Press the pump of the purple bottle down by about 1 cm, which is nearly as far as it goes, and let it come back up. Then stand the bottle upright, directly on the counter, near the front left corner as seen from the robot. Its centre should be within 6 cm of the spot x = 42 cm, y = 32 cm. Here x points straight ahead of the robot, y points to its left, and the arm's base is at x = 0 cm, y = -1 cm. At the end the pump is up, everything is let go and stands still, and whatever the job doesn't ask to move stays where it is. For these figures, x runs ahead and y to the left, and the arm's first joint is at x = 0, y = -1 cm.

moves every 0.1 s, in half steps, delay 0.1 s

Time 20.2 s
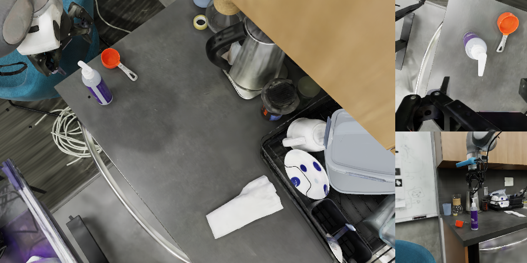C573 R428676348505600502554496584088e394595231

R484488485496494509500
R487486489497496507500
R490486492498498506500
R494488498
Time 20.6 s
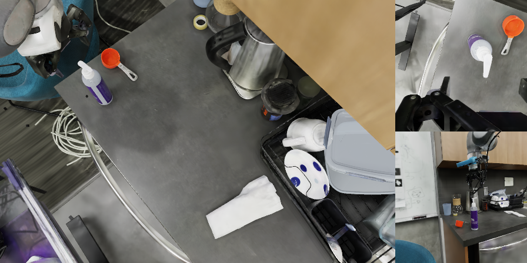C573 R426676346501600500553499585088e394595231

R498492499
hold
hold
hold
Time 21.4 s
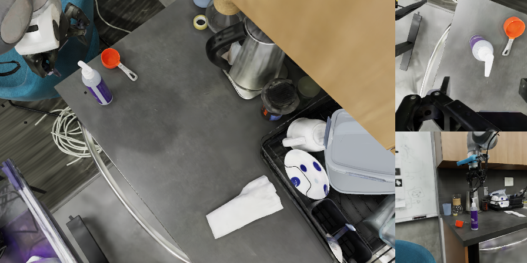C573 R426674346500600500552500585088e394594231

hold
hold
hold
hold
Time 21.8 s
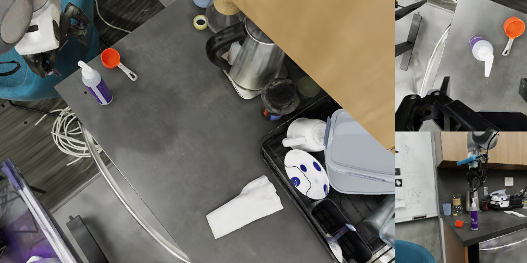C573 R426674346500600500552500585088e394594231

hold
hold
hold
hold
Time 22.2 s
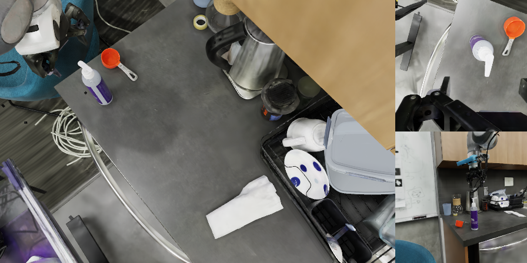C573 R426674346500600500552500585088e394594231

done
